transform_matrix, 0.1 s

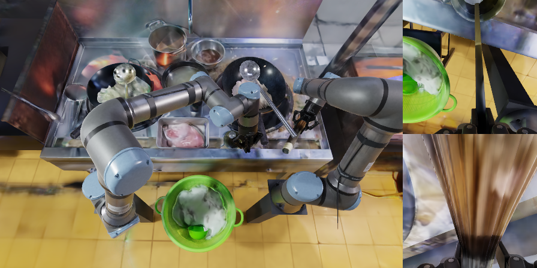R 359 -522 58, -54 35 -76, -56 -83 2, 42. L 170 -197 241, -34 -12 -93, 31 -95 1, 12. Camera -220 12 1202, 43 -1 -90, 0 -100 1
right matrix: 0.628 -0.557 -0.543 0.359 -0.434 -0.830 0.349 -0.522 -0.646 0.016 -0.763 0.058; gripper: 0.042
left matrix: 0.890 0.307 -0.337 0.170 0.283 -0.952 -0.120 -0.197 -0.358 0.012 -0.934 0.241; gripper: 0.012

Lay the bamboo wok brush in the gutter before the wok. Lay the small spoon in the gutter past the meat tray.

right matrix: 0.429 -0.816 -0.388 0.338 -0.640 -0.577 0.507 -0.509 -0.638 0.030 -0.770 0.059; gripper: 0.001
left matrix: 0.958 0.007 -0.286 0.192 -0.004 -0.999 -0.037 -0.103 -0.286 0.037 -0.957 0.251; gripper: 0.001
